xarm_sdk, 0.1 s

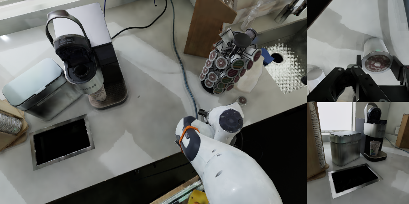R 312 -405 46, 21 -27 -94, 79 61 0, 49. Camera 226 -51 860, 32 -17 -93, -47 -88 0
arm.set_servo_cartesian([311.9, -405.0, 46.2, -180.0, 20.2, 127.7])
arm.set_gripper_position(478)

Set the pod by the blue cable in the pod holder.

arm.set_servo_cartesian([311.6, -404.6, 48.9, -180.0, 20.1, 127.6])
arm.set_gripper_position(93)
